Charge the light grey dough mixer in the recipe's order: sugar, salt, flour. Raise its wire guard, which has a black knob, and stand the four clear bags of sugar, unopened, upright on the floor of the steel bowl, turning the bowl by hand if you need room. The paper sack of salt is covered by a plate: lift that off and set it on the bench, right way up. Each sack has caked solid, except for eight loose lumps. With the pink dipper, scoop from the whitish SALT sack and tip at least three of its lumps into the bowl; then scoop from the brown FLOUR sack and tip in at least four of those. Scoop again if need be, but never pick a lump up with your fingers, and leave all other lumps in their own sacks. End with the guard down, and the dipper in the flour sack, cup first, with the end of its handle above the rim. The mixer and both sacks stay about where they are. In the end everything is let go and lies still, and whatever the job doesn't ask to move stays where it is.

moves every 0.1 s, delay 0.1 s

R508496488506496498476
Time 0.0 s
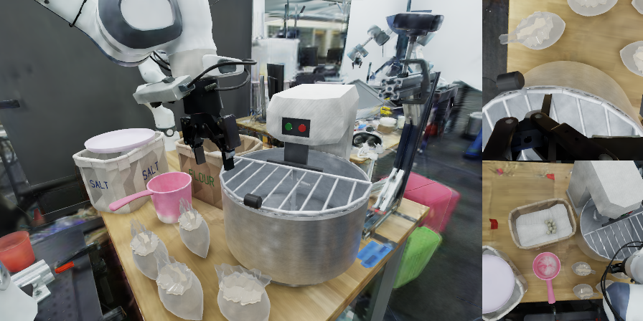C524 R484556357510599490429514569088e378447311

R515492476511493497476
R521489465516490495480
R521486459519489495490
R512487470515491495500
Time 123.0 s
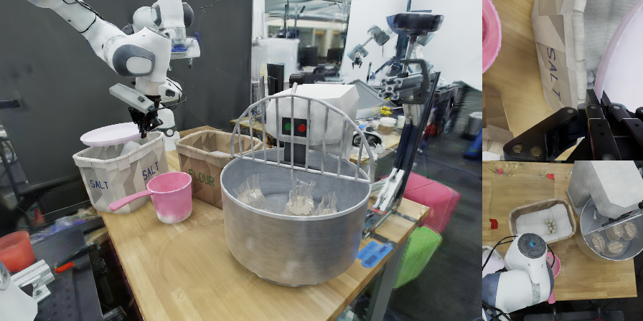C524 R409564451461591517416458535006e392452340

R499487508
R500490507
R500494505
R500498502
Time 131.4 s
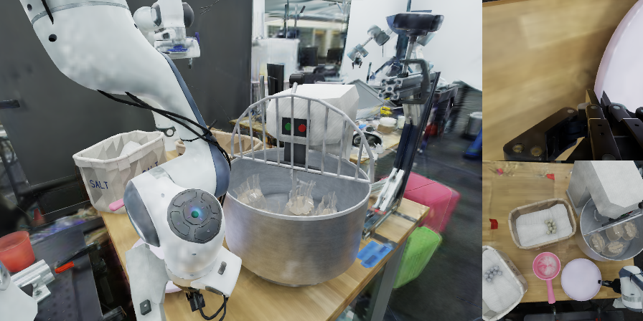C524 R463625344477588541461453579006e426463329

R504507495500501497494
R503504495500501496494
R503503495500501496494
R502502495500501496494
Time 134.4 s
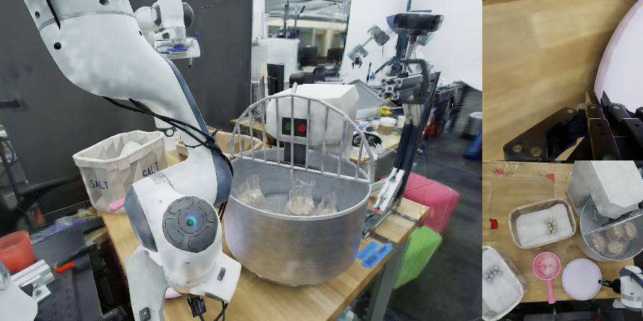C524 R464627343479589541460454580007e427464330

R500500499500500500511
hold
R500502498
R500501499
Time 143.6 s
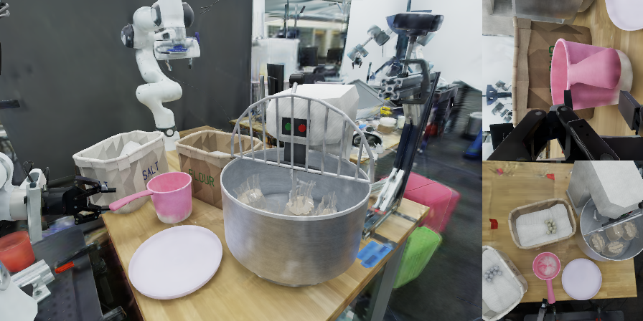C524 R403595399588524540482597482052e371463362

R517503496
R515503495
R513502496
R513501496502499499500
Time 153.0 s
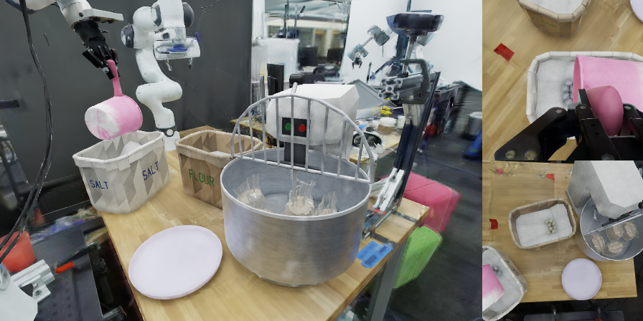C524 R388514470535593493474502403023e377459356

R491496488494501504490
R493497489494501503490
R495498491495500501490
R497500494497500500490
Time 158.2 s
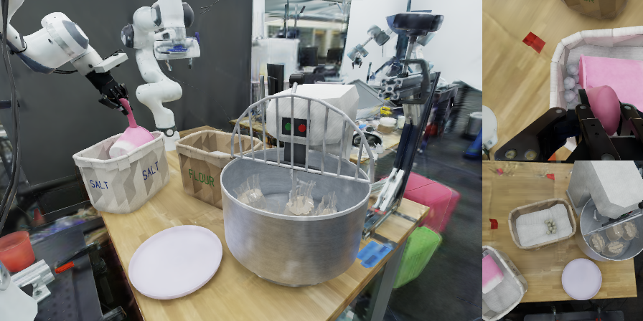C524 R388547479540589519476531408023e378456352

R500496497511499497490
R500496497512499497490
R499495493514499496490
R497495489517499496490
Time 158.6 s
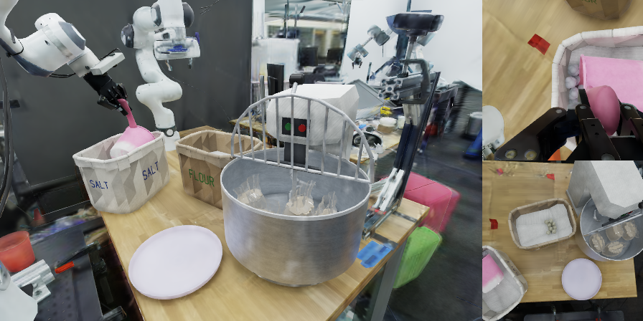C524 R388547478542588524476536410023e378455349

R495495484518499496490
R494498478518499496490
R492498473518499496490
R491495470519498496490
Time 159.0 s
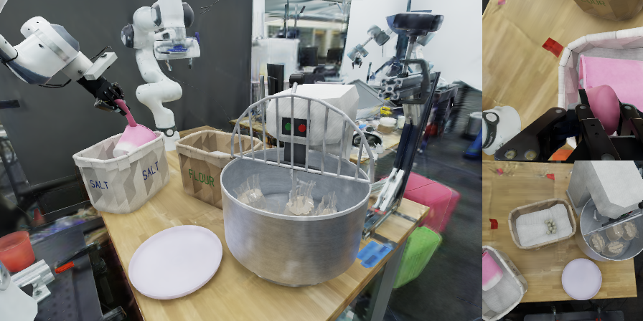C524 R388547475546581535478549416023e378452342

R491487468518498497490
R491480466516498498490
R489470463512498499490
R488464461508498500490
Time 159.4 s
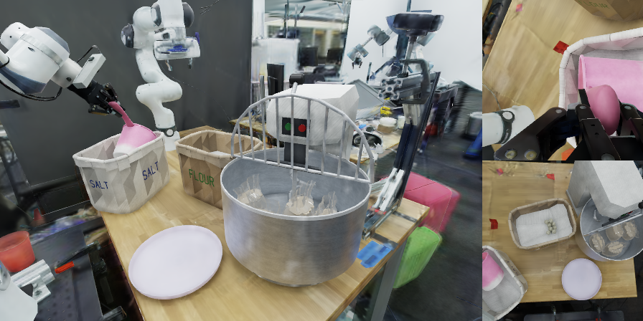C524 R386545468549574545480560423023e378449333

R489451468501498501490
R491441474495499502490
R495432484489498503490
R496426495486498503490
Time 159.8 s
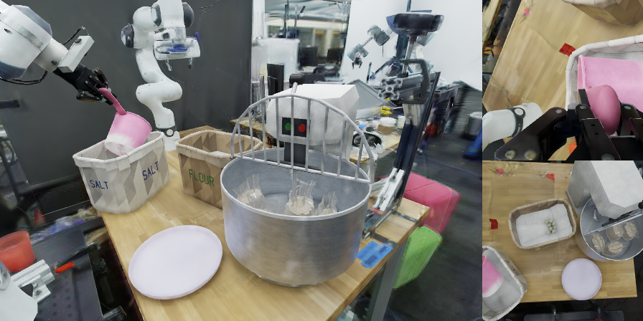C524 R385530462548575546479561423023e378448322

R498425505484497504490
R498426512483497504490
R497451512488497503490
R495476513492498502490
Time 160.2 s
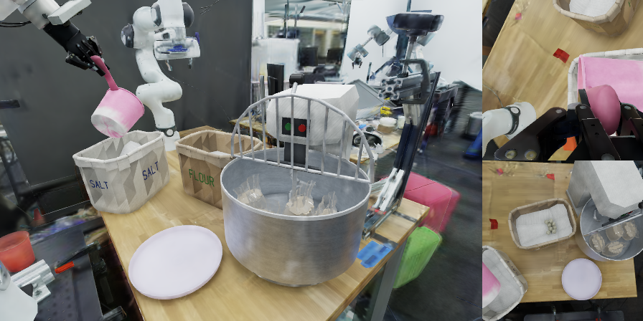C524 R386506461544583535477548415023e378447319

R495497510495498500490
R495506507497499500490
R495505505
R496502502
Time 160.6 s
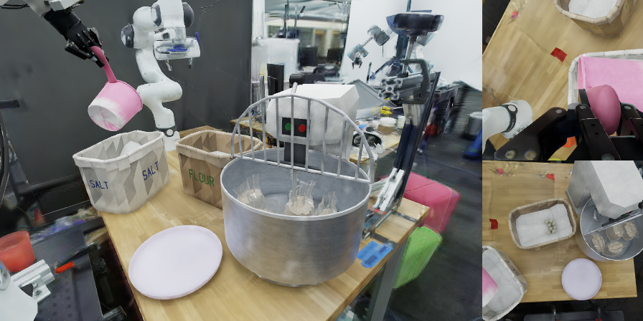C524 R385503463543585531477544413023e378448324

R497500501
R498499500
hold
hold
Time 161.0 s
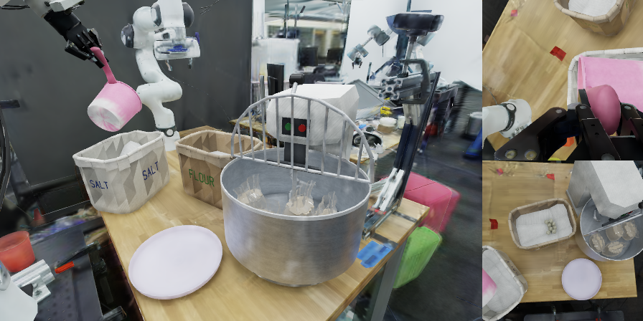C524 R385503464543585531477543413023e377448324

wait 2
R508501487501505500490
R517502474502509501490
R524501464504514502490
R530501455505517502490
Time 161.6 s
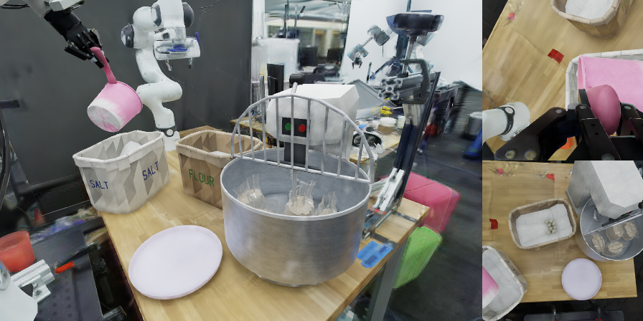C524 R386503462544585529474543413023e378448323

R532502450506518502490
R531503449506518502490
R531504448507518503490
R531505448507518503490
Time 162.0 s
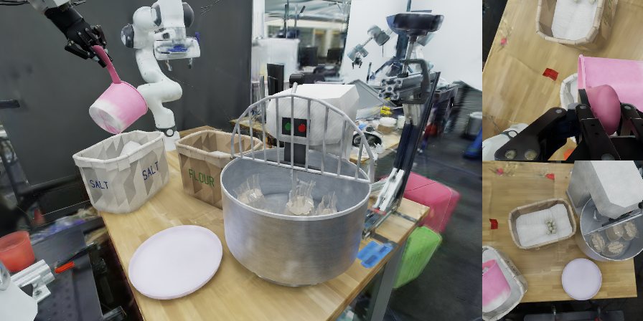C524 R395503451547585524460545420023e378447315

R529506450506517503490
R529506450506517502490
R528505449505518502490
R526505453505516501490
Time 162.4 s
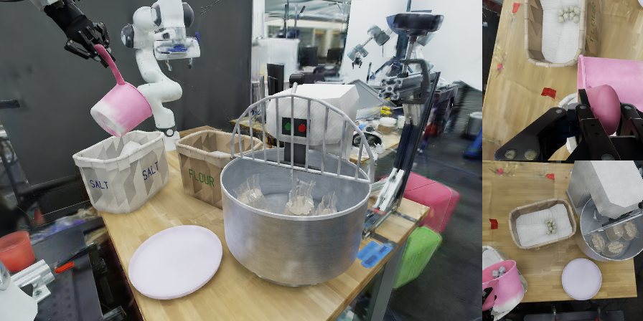C524 R403503438548585520447546429023e378448305

R526505452504516501490
R526505452504516501490
R524505455503515501490
R524505454502515501490
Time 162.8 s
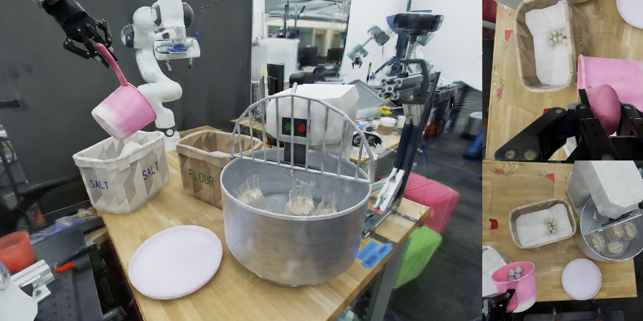C524 R410503426550586514437546437023e377449297

R524505453502515500490
R521505458502513500490
R522505457501513500490
R523505454500513500490
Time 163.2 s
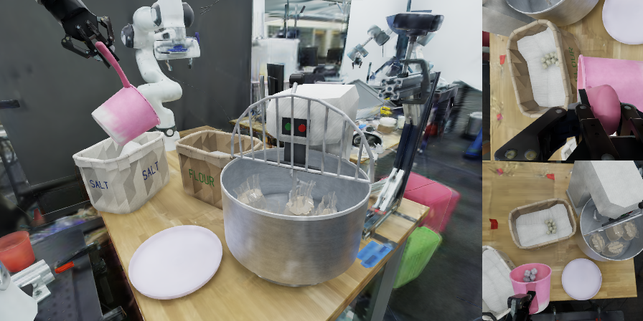C524 R417503415550586506430545445023e376451291

R520505459500512500490
R521505458500512500490
R521505456499513500490
R519506461499511499490
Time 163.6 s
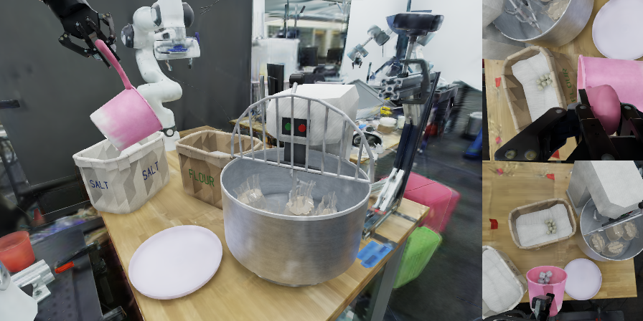C524 R422503404550587498424543451023e374453286

R521506459499512499490
R523506457498512499490
R521506462499511499490
R525506462499512498490
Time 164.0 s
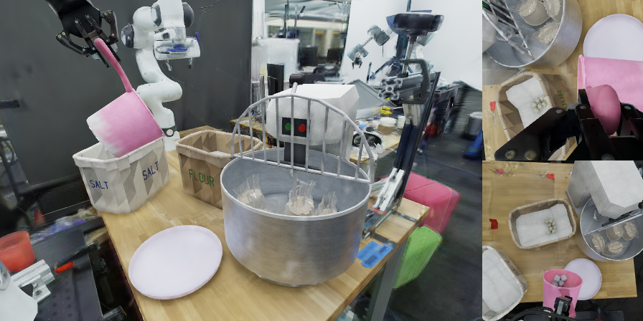C524 R428503393548587490419540457023e373454283

R528506460498513497490
R527506464499512497490
R532506464499514496490
R537506464499515495490
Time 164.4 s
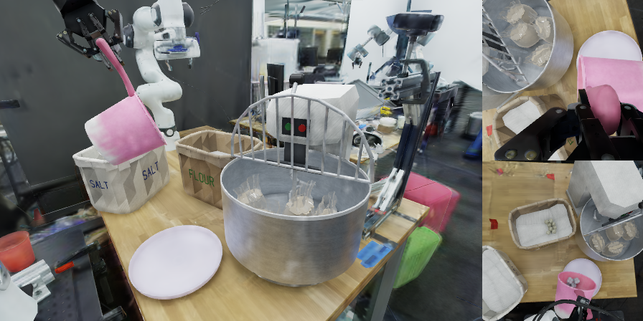C524 R433504383545588482414537464023e371456281

R535506467499515495490
R539506469500517495490
R542507470501519495490
R541507474501519494490
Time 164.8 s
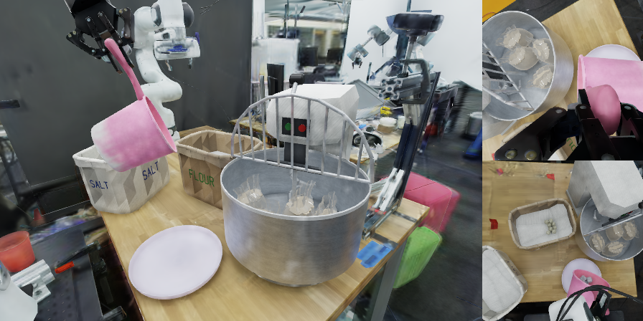C524 R442505375542587475410537476023e369456281

R545507478501520494490
R548507482502522494490
R544504488502519494490
R549504492504520493490
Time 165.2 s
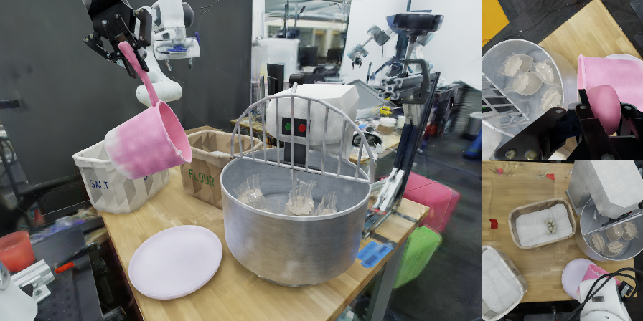C524 R452507367537587469407537493023e368454285

R553504495505522493490
R546503497504519493490
R549503498504520493490
R551503499504522493490
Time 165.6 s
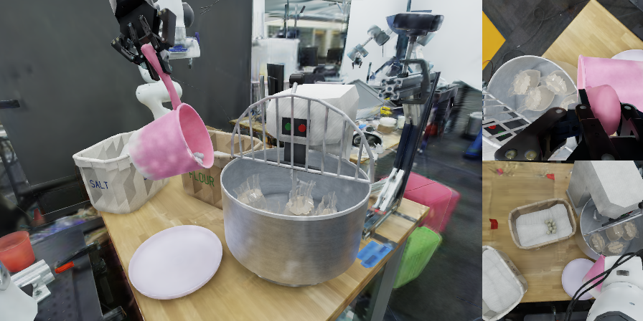C524 R463509365533588466409539512023e371451291

R545502500504518493490
R548503500504519494490
R550504500505521494490
R544504501505519494490
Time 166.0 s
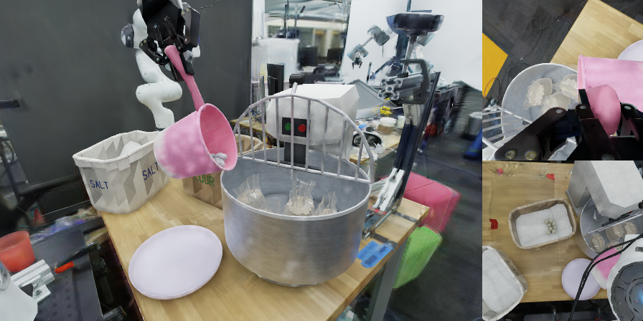C524 R475510364529588463413541529023e375449299

R546504499506519497490
R548504497508519499490
R545503496508517500490
R547503490511514504490
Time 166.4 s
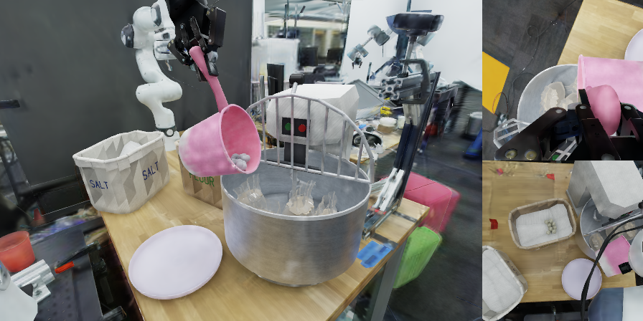C524 R486510362523590463420539545023e381448307

R547503485513512507490
R541501485512508508490
R542501480513506510490
R542503478514504512490
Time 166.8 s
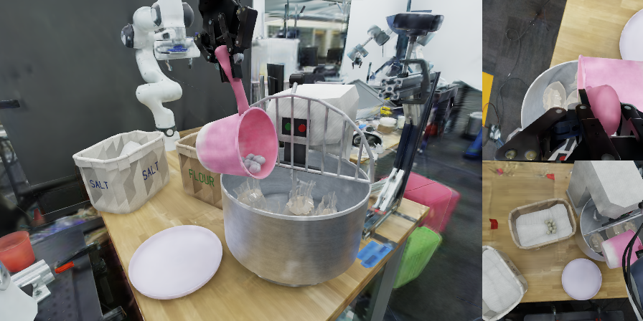C524 R496511358511596473423526558023e387448313

R535503481511503510490
R536506477510502511490
R536509475511502513490
R531508479509502511490
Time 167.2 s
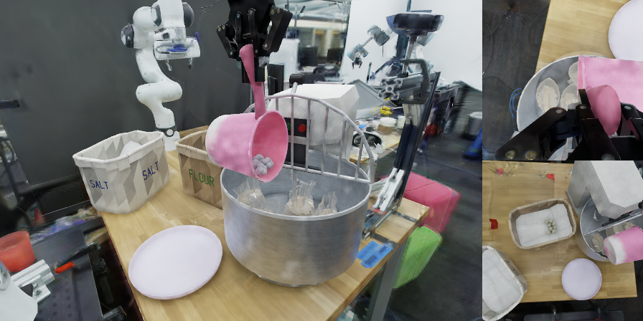C524 R505512352499599487422508562023e395449317

R534512475510502512490
R536516474511503513490
R532515477509503511490
R534521473510503511490
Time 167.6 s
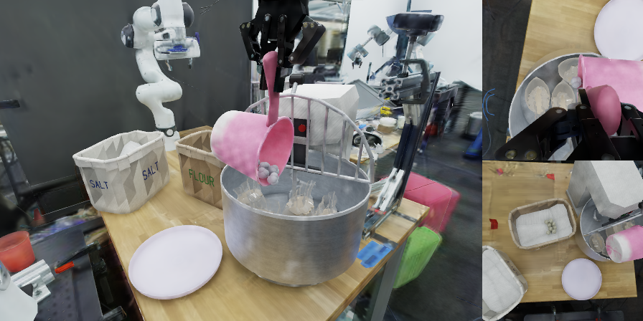C524 R513516346486599500423489563023e405452323

R534525473510503512490
R531525474510504511490
R531525470512506512490
R528524468513507512490
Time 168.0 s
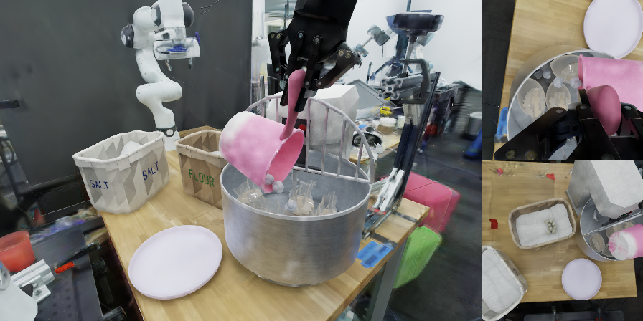C524 R520522341474596514427471562023e419458327

R522517472510506509490
R519516472510507508490
R515513476510507508490
R513512478510508508490
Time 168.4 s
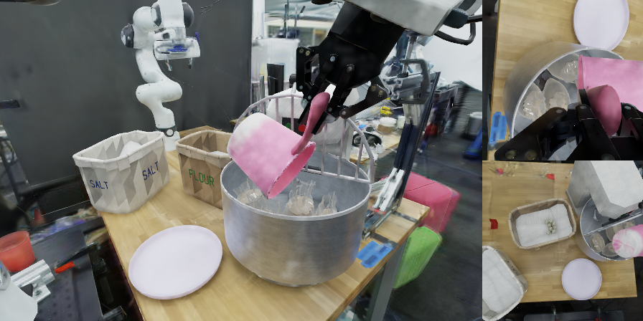C524 R525528334466590528434455560023e431466326

R511509480507506506490
R509509481506506505490
R508509484505505505490
R506508485505505505490
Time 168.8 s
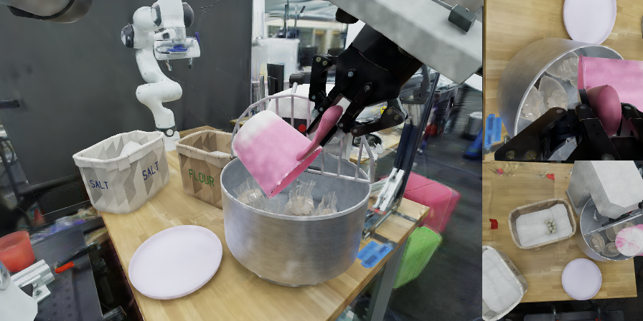C524 R527531331462584539439446558023e437471322

R506508485505505505490
R506508484504506504490
R506508484504506504490
R505508484504506504490
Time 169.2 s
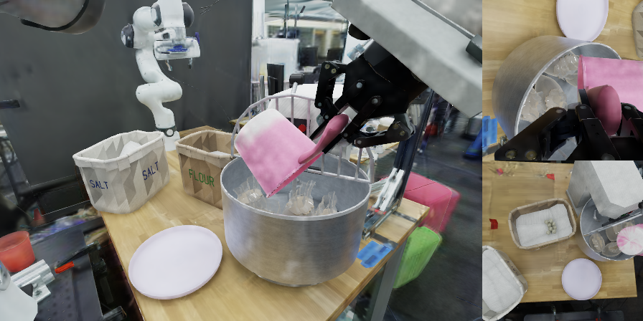C524 R528533329460580545443440556023e441475319

R504506486503505504490
R503504488501504503490
R503503490500503502490
R503501491499503501490
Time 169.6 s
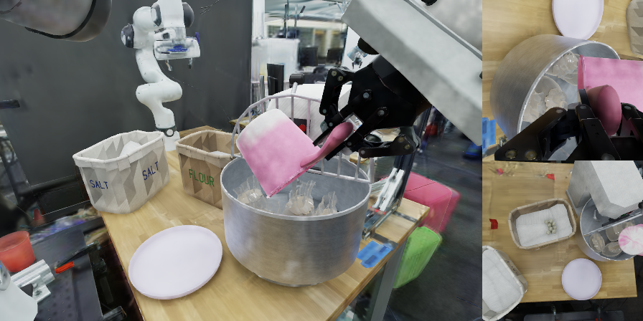C524 R528535327459577548446437555023e443477317

R502501492499503501490
R502501491499503501490
R501501491499503501490
R501501494499503501490
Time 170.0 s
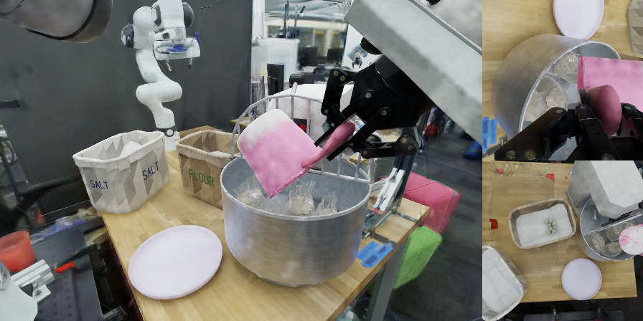C524 R529535326459577549446437555023e443477316

R500501497
hold
hold
hold
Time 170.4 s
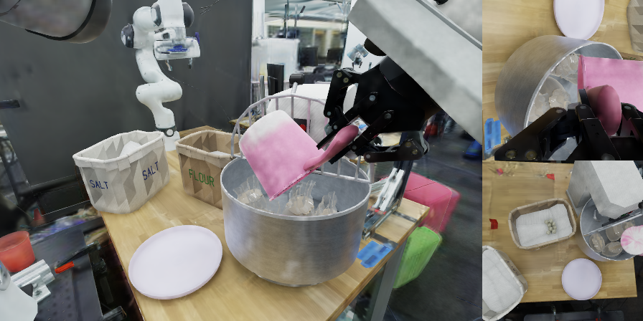C524 R529535325459577549447436556023e443477316

hold
hold
hold
R484482504499495494490
R469465508498491488490
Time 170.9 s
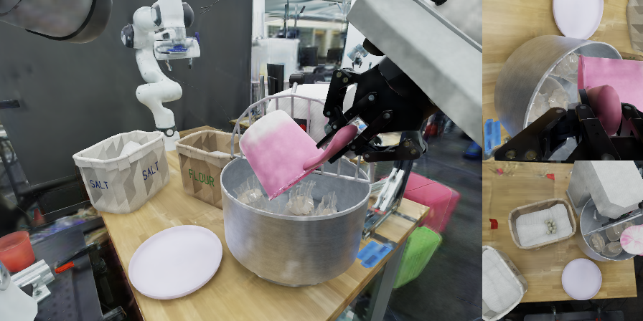C524 R529535325459577549448436557023e442476316

R453450514497487483490
R440442519497485481490
R447457515499488486490
R449472517499489490490
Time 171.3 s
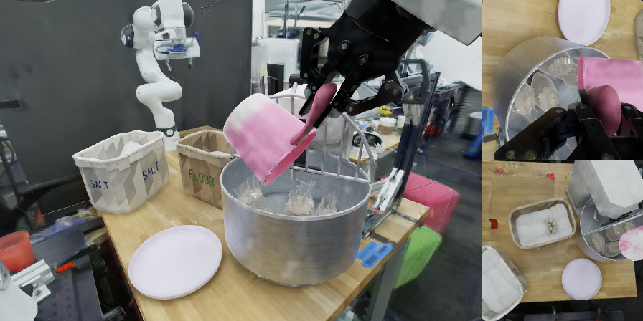C524 R521520329465585540434448554023e430465319

R454487518498489493490
R457493521496488494490
R465497519496490495490
R466495523495490496490
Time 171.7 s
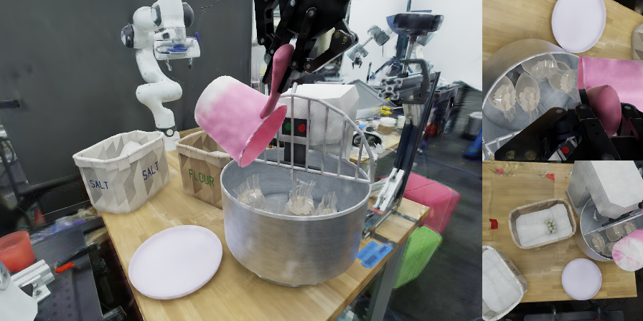C524 R510512335468588534426454549023e415456320

R465494525493491497490
R464493529492491497490
R470495524493493498490
R470496526492493498490
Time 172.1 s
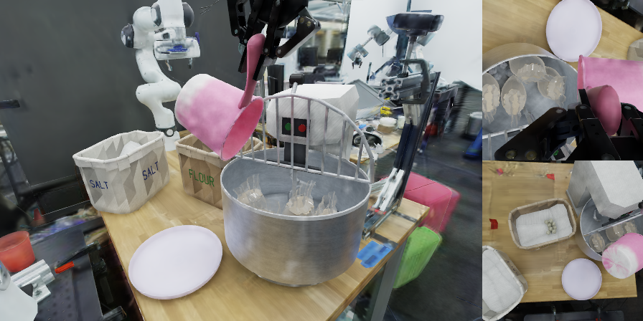C524 R502508344467591524421459545023e407452320

R469498527491493499490
R467499530490492499490
R471500525492493500490
R471500525492493500490
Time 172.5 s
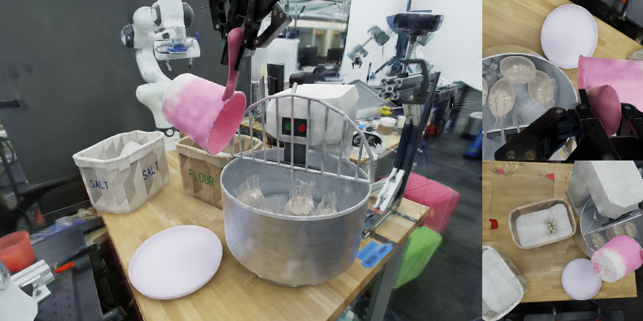C524 R495505354466593514417464543023e403451321

R470500526491494500490
R468500529490493501490
R472501523492494501490
R473501525492494500490
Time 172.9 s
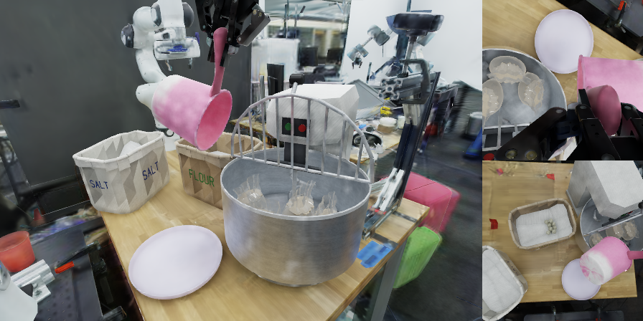C524 R488504364466594505415467541023e401450323

R475501527492495499490
R473500531491495499490
R477500525492495499490
R479499526493496498490
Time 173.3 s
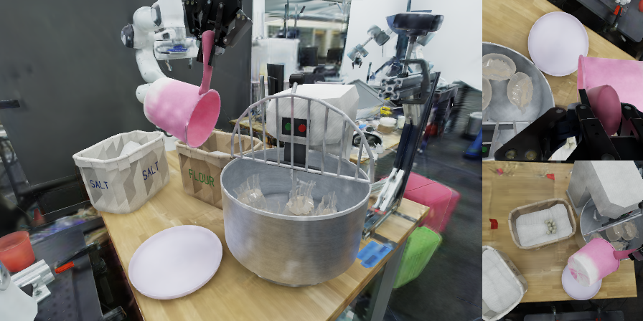C524 R481504374466594497413470540023e399450325

R482499528493496497490
R482499533493496497490
R486500528494497497490
R489501531494497497490
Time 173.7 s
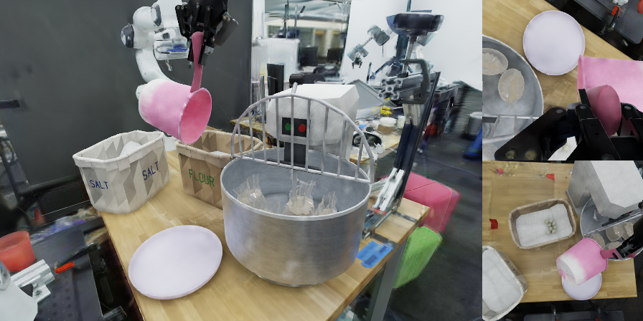C524 R475504385469595491411474539023e398450327

R491502533494498496490
R492503538494498495490
R494503532495498496490
R496504535496498495490
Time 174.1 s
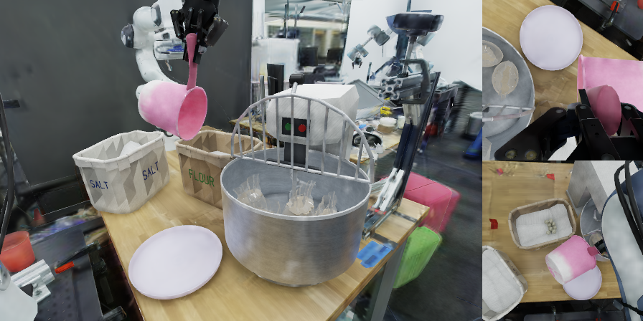C524 R471504395472595487410479539023e399451331

R498504538497499493490
R499505543497499492490
R500505536497499493490
R500505538498500493490
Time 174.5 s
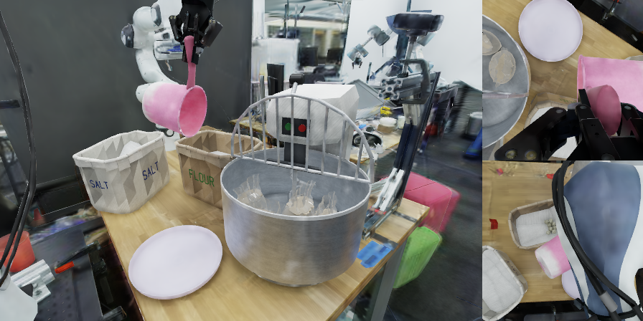C524 R468504407477596485409484539023e400453335

R502506541498500492490
R502506546499501491490
R503506538498500492490
R503508540499501492490
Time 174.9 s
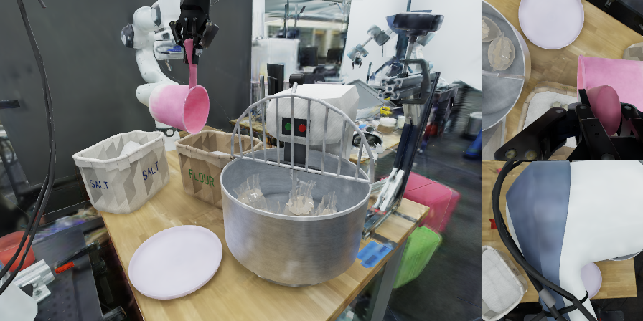C524 R466505418482597485409490541023e401454341

R504509542500502492490
R505510546500503491490
R505508535500502493490
R507510533501504493490
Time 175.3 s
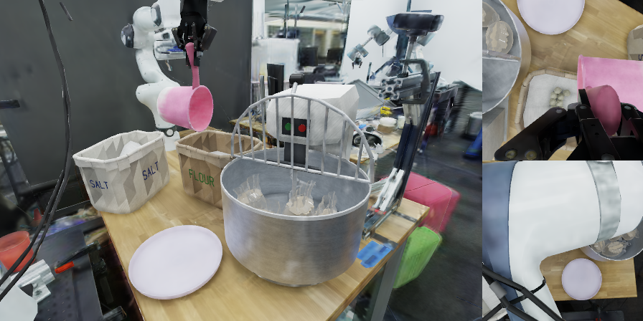C524 R465507430488598485410496544023e403457346

R510511530503506494490
R511512529504507494490
R510512526503507494490
R506509519502504496490
